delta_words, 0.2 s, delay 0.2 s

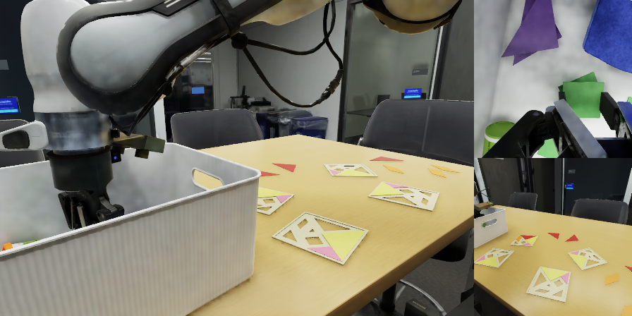R -218 247 375, 1 100 -1, 82 -1 -58, 41. Camera 273, 0 26 97, 100 2 0

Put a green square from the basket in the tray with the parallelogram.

R right 23 up 108 away 20 cw 8 close 41
